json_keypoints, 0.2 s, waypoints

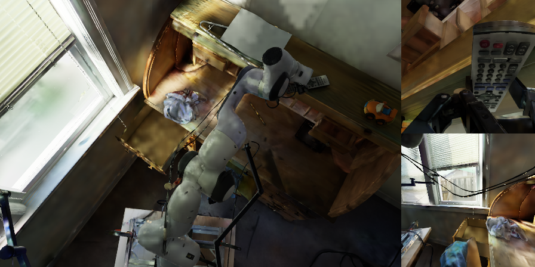R 703 -500 627, 18 -59 -79, 95 30 -1, 48. Camera 88 -115 1666, 32 3 -95, 10 -99 0
{"arm": {"points": [681.3, -428.8, 721.0, 670.1, -510.0, 626.8, 735.5, -489.5, 626.4]}}

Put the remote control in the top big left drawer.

{"arm": {"points": [666.3, -421.0, 753.7, 674.2, -496.0, 659.2, 701.0, -487.6, 659.0]}}
